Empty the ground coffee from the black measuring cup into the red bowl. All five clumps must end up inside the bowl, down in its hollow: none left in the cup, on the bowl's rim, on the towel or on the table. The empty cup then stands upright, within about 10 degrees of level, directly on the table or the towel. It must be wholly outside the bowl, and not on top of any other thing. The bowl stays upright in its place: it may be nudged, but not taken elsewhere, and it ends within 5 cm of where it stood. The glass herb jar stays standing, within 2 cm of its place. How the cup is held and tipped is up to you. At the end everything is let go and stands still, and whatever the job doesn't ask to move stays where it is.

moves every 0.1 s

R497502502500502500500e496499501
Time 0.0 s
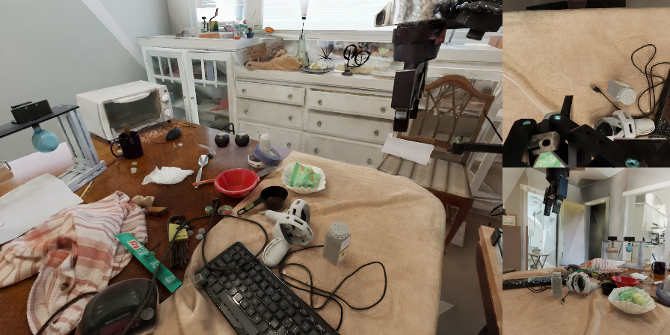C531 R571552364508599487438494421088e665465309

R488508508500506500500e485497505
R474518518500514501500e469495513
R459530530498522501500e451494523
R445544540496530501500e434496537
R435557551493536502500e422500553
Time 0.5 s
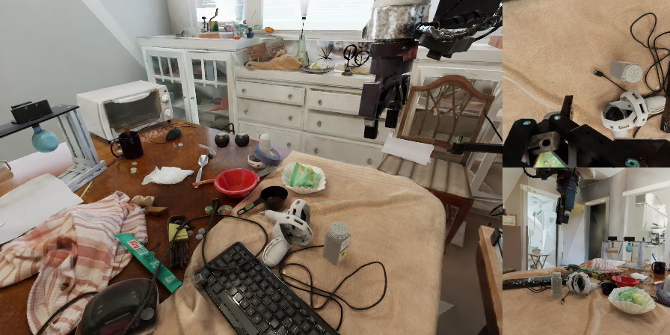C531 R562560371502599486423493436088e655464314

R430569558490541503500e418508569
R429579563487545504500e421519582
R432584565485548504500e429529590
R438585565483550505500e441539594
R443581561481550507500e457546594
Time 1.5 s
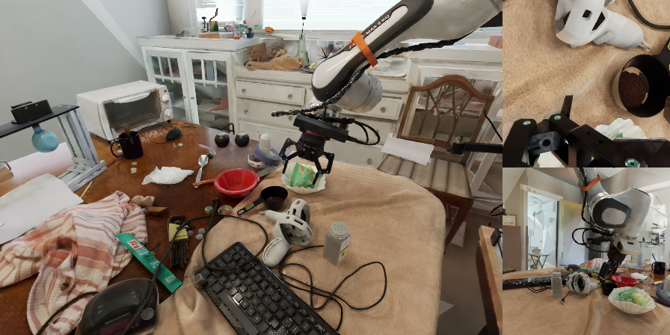C531 R531612409467590470409479537088e624484363

R485501507495509502500
R488495502498505502500
R491493501499504501500
R493494501499503501500
R495496501499503501500
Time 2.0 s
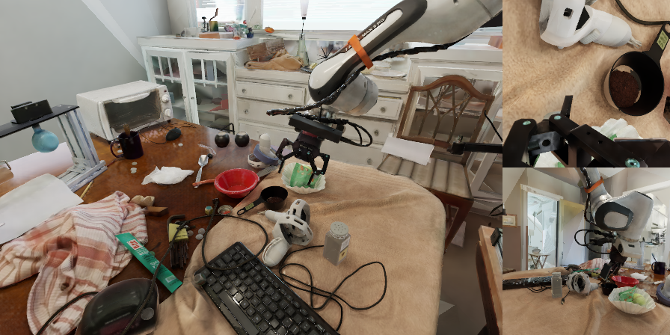C531 R528612410465589470411479541088e624486365

R497497501
R498498500
hold
hold
hold
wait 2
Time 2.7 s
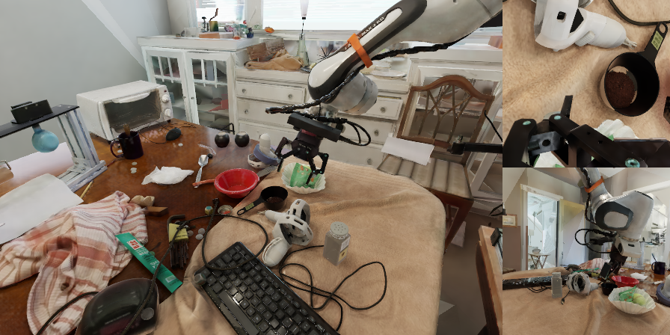C531 R527612410463588470412478543088e624486365

R501505499499499500460
R502509498499499500460
R498521495497499501460
R494533491496498501460
R490539489496498501468
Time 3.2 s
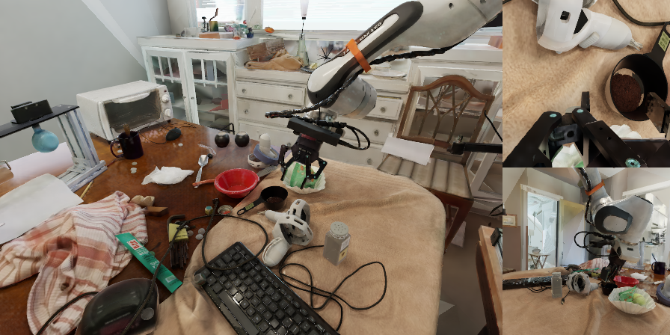C531 R527616408464587468412480544054e623488367

R486541489498498502477
R486534492499498502486
R487527494500498502495
R489519496
R490513498501497501500
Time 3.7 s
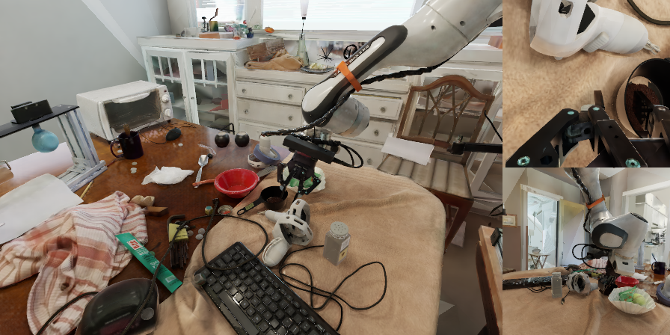C531 R524626405463586466413481545036e620494371

R493509499501497501491
R494506500501497501491
R496505501501497501493
R497505501
R498505501
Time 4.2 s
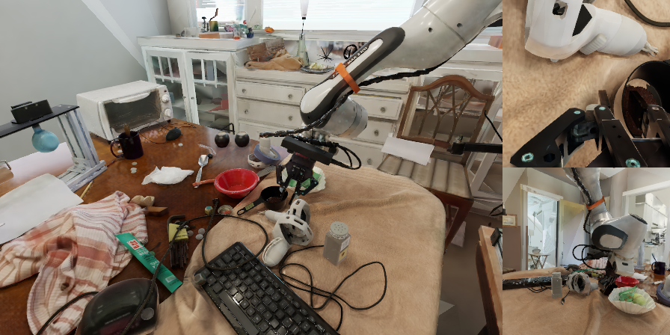C531 R523626404463586466413480545027e620495372

R498506500
R498505500
R499504501
R500503501
R501501502
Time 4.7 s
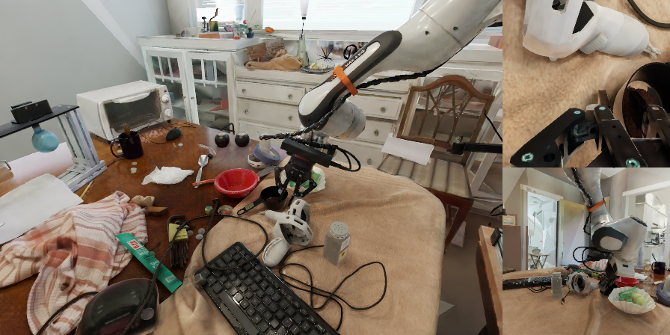C531 R522628404463586465412479542027e619496372

R501500501501501500491
R501499501500501500491
R501499500500501500494
hold
hold
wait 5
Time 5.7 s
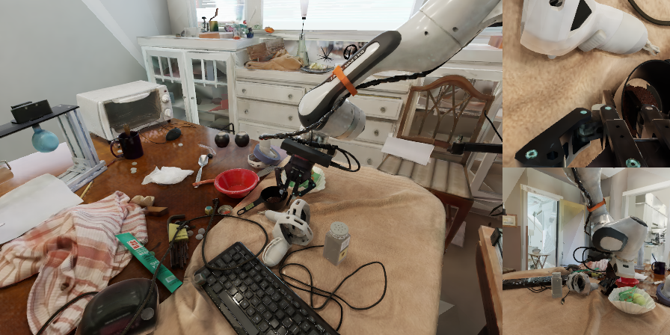C531 R522628405462586466412479543018e619497372

R501499499500500499483
R501499499500500499483
R501499499500500499485
R502499499500500499494
R502499499500500499495
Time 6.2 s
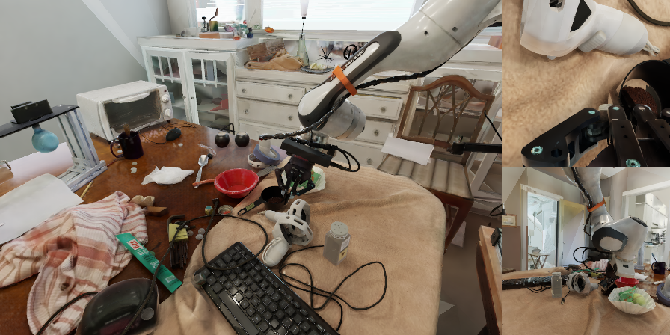C531 R522628404463586466412479543006e618497372

R502499499500500499495
R502499499
R502499499
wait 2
R501494500
R500489500501500500495
R500475501505500498495
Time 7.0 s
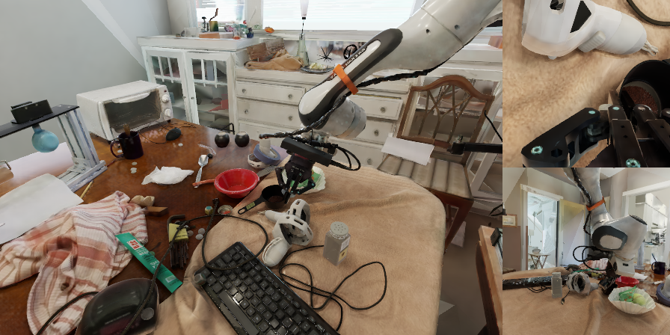C531 R522627405463586466412479543006e619496371

R500463501508499497495
R500457501513499496495
R501456501516499494495
R503467500515500495495
R503478500512500496495
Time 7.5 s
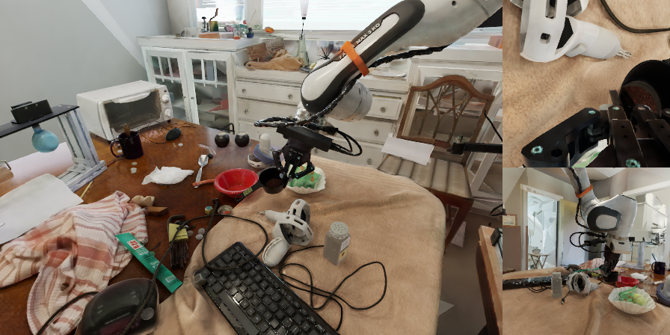C531 R521613406466592478411477540006e619486361

R505491501507500497495
R505500503504500498495
R504505504
R502506504
R500505503
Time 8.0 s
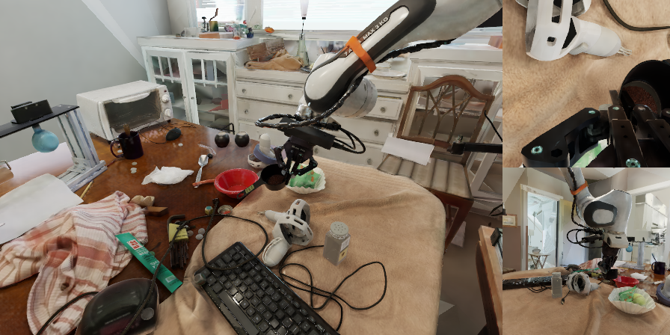C531 R522610405469593483411477539006e620483357

R499504502
R498504502
R498503501
R498503501
R497503500
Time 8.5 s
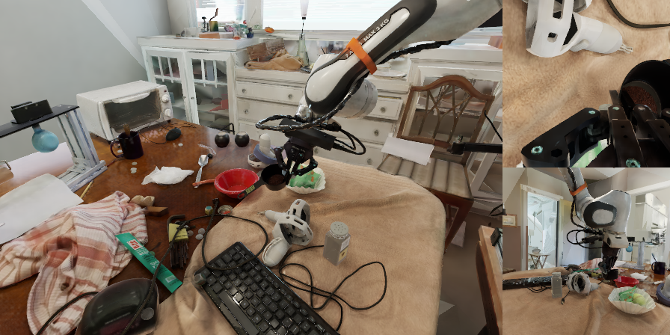C531 R522610406469594484411477538006e620483357

R497503500
R497502500
R498501500
R498499501
R498498501
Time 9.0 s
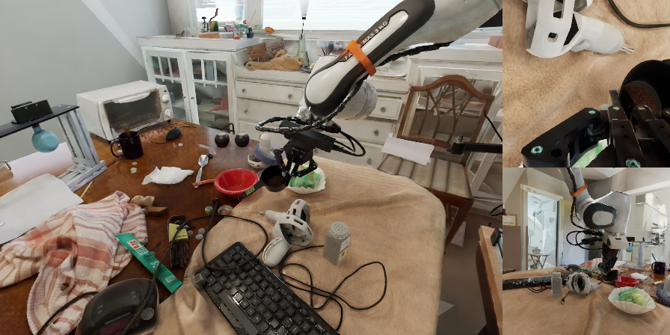C531 R522611406469594484411477538006e619483358

R498498501
R498499501
hold
hold
hold
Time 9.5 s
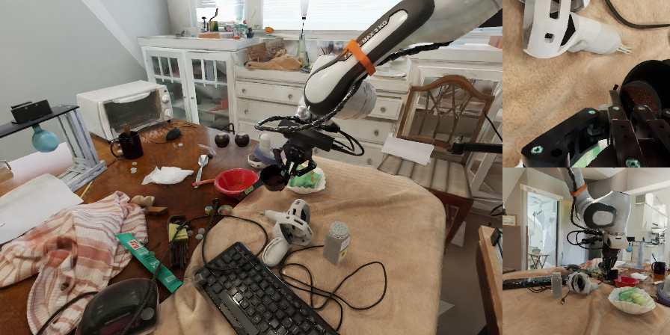C531 R522611406469594484411476538006e619483358

hold
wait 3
R500496502502500500495
R498492504504500499495
R494483511510500497495
R490474517516500496495
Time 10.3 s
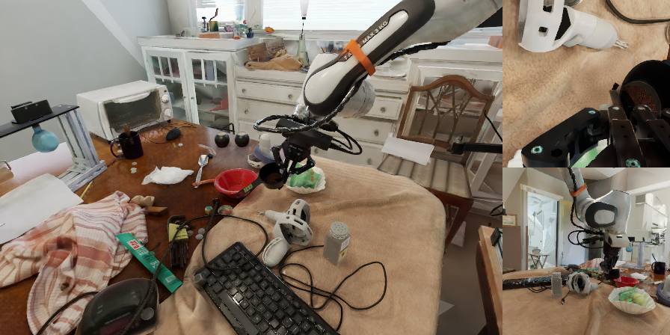C531 R520609408470595489410476537006e619483357

R485468523522501494495
R483464525525501493495
R481466528526502493495
R479469530526502493495
R479476532526502493495
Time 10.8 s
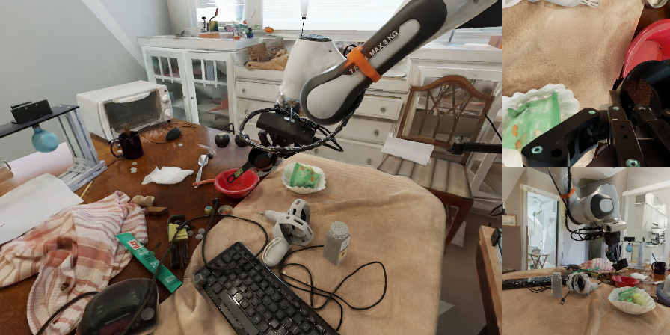C531 R513599418479596519408474530006e613482350

R478481534526502493495
R475488534526502493495
R473494534526502493495
R473500532526502492495
R473503530527501491495
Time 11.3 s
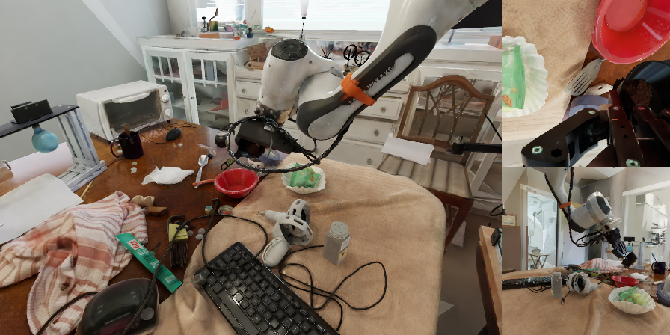C531 R506595429488586550407473524006e602487343

R475505527527501491495
R476505524527501491495
R479505520527501491495
R481505517528500490495
R484504511527500491495
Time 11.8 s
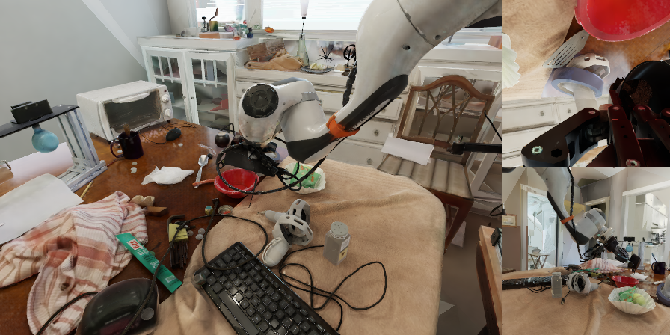C531 R499599436497566575404477517006e589497336

R486504506527499491495
R489502502526499491495
R491500499525499491495
R493497500518499494495
R493495499518499494495
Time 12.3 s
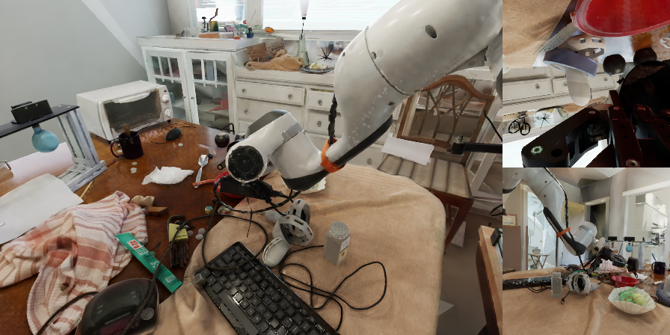C531 R497602435502543590402481511006e579509326

R495493500520499493495
R496491499522499492495
R495493496522499492495
R494494496518499494495
R494494497514499495495
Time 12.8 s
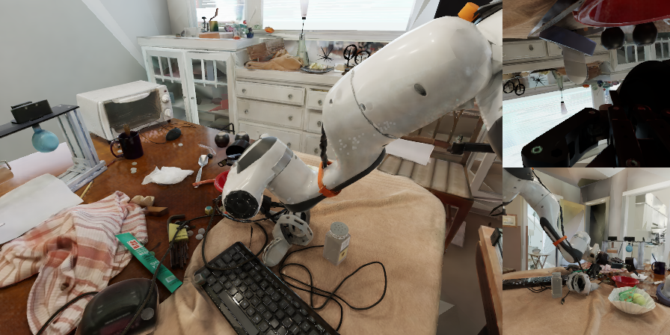C531 R496602434505521598401486508006e575517319

R495493500509499496495
R497492502506499497495
R498491503504499498495
R499492502502499498495
R500493501
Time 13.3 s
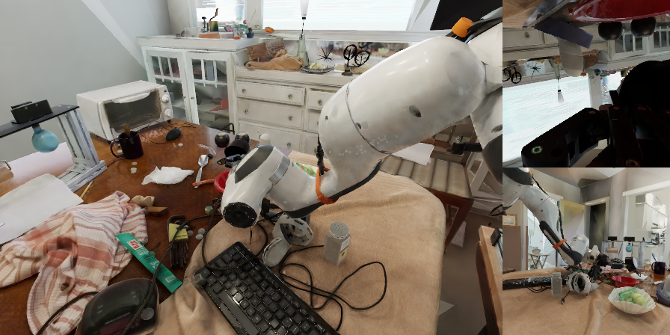C531 R495601434504516599401487506006e574521318

R500495499
R500498499
hold
R502501499
R502501500
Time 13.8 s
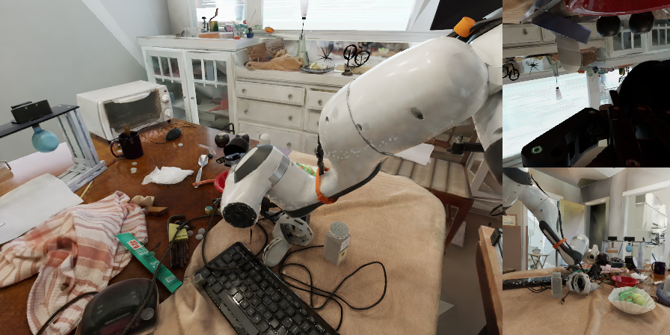C531 R495600434504514599401488505006e574521317

R502501500
R502501500
R502501499
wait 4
R501497500498501501495
R501494501495501502495
R503488501489501504495
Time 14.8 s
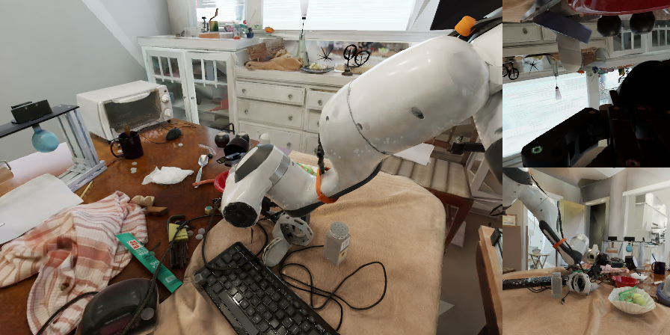C531 R495599434504515599401488505006e574519317

R505482501484501506495
R510477499478501507495
R514475497474501508495
R519478491471501509495
R522482485470501509495
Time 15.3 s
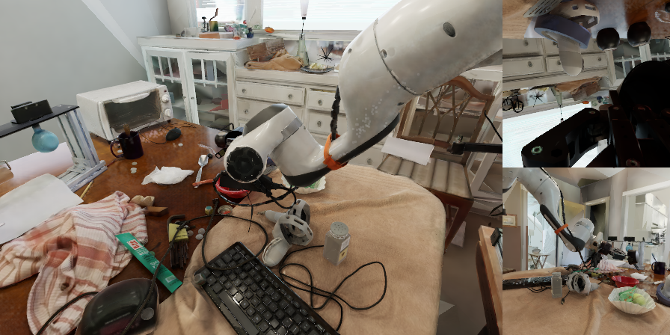C531 R497591435501538593402482509006e581505321

R524488478470501509495
R524492473470501509495
R525497469470501509495
R526499468471500510495
R526502468471500510495
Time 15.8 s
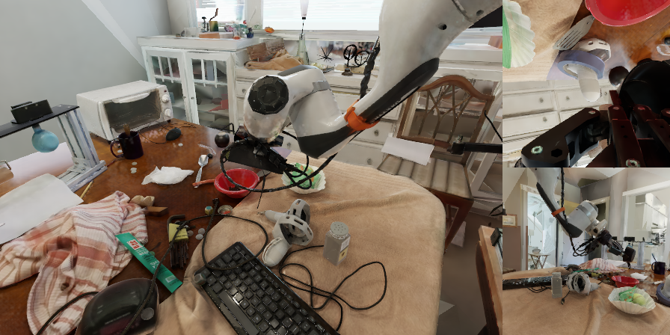C531 R504589429497564576404477516006e593489328

R527504468472501510495
R526508468472501509495
R525510468473501509495
R523513470473502509495
R522516472474502510495
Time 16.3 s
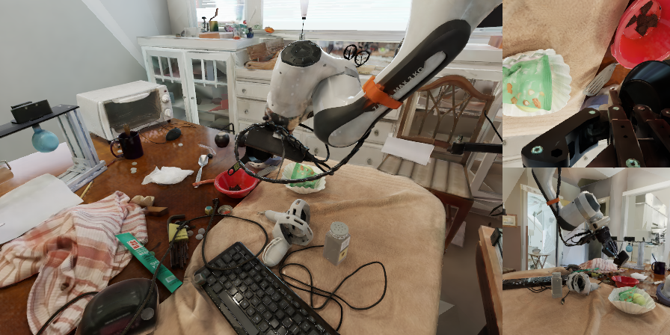C531 R512593419490586550407474525006e606480334

R519518474474503510495
R517521477475503510495
R514523479475503510495
R512524482475503510495
R509526485475503511495
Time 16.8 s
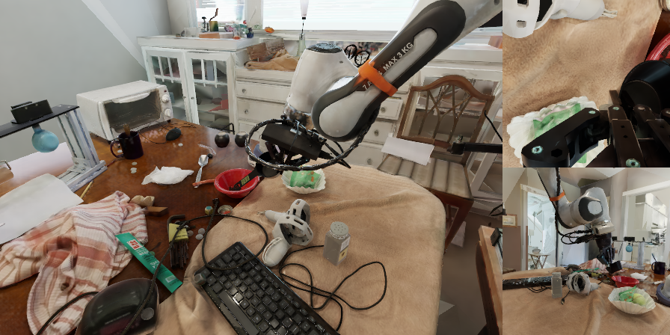C531 R519604410479596517411474538006e613479343

R506527487475503511495
R503530490475503511495
R500533492474503510495
R496535493473502510495
R491532495474502510495
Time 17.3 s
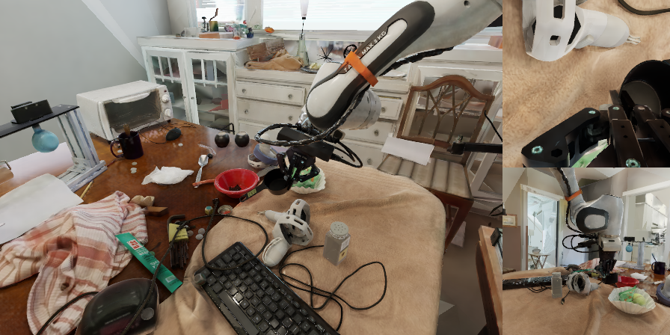C531 R524616405469594489415477547006e616483354

R487522499480502509495
R485518500484501508495
R484514500486501507495
R485512499488501506495
R486510500489502505495
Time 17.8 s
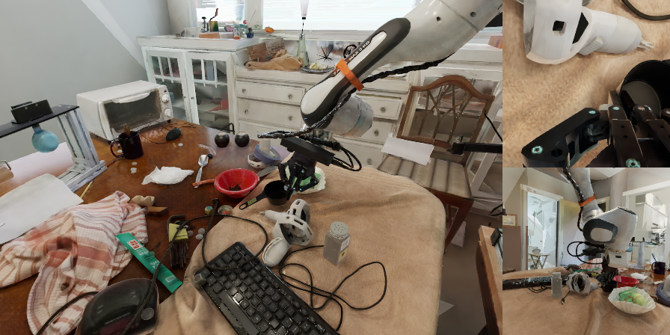C531 R524624404464590475416480550006e616489364

R487507501491502505495
R488505501492502504495
R489505502494502503495
R489505502495502503495
R489505502495502503495
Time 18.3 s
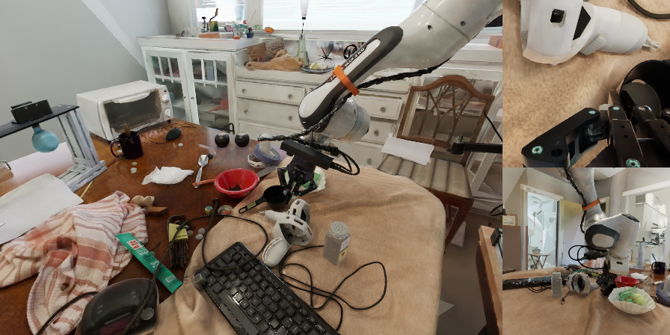C531 R523627404462588472416480551006e616492367

R490503503495502503495
R490502503496502503495
R491502503496502502495
R491501502496502502495
R491501502496503502495
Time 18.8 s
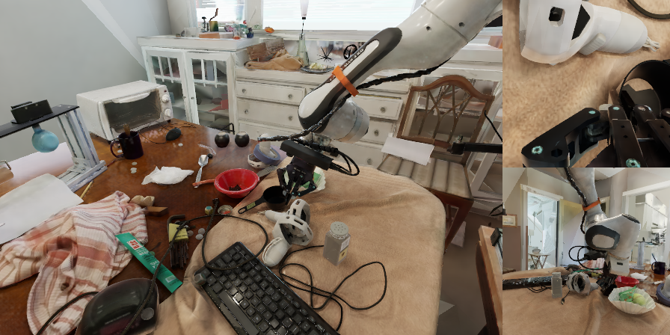C531 R523628404462588472416480550006e616493367

R491501502496503502495
R493501502496502502495
R495501502497501501495
R497501501
hold
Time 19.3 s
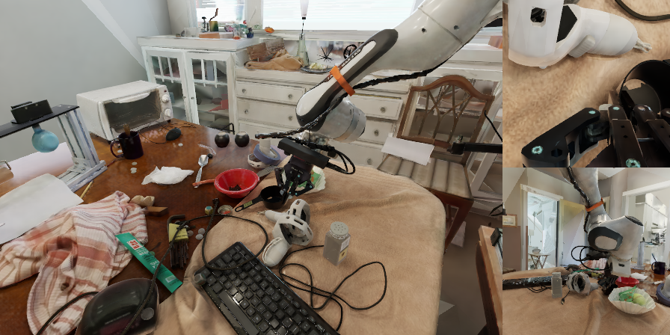C531 R521628405460586469417480552006e616495369

hold
hold
hold
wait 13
R501500499500500500521
R502500500500500500521
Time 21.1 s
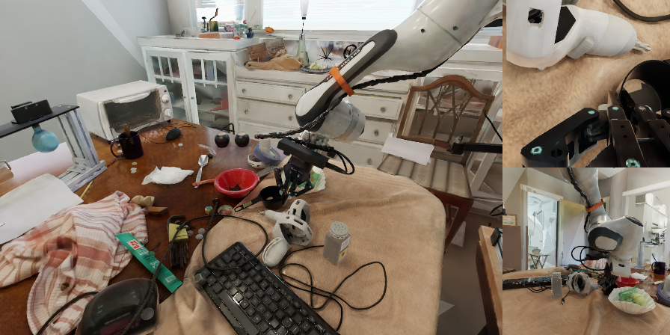C531 R521628404460586469417480552012e616495369

R502500500500501500520
R500498503500501500511
R499497505
R499496505
R499496505
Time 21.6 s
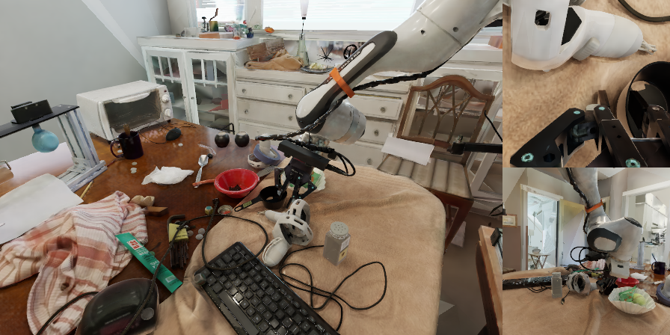C531 R521629403460586469417481553027e616495369

R499496504
R499497503
R500498502
R501498501
hold
